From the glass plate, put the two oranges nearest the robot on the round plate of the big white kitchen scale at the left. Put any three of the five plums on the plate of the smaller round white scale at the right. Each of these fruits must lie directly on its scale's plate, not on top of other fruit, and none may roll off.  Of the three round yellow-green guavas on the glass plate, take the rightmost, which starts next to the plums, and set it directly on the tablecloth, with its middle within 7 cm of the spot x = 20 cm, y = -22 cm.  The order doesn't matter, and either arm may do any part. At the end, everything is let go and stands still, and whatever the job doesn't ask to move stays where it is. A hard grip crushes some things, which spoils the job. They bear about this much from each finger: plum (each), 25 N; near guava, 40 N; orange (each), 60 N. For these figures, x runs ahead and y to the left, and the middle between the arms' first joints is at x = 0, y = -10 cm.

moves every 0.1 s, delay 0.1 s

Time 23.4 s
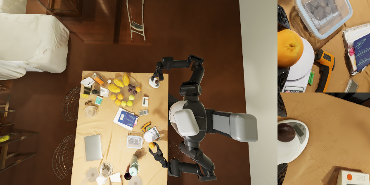C584 R557791315505591460401500487085e637717337 L535796130453577544568500573064e646719111

L494513506
L494513506
L494513505
L494513505
L494513505
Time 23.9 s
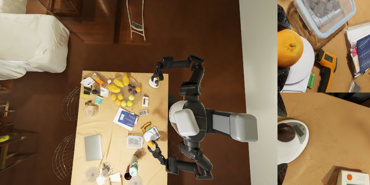C584 R557791315505591460401500487085e637717337 L532803133453577544568500573064e642722110

L494513506
L494513505
L495513505
L494513505
L494512505
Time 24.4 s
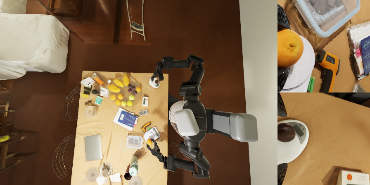C584 R557791315505591460401500487085e637717337 L530810135453577544568500573064e639725110

L496509504
L498506502
L499503501500500500529
L499502500500500500529
L499501499500500500523
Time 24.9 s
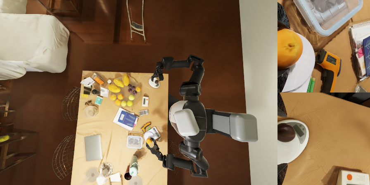C584 R557791315505591460401500487085e637717337 L529812136453577544568500573087e638727110

L499501500500500500509
hold
hold
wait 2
L507480493
L514459487
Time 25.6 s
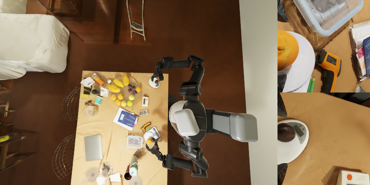C584 R557791315505591460401500487085e637717337 L530810135453576545568499573093e639725110

L511456477
L505462472
L500466468
L498467466
L497469464
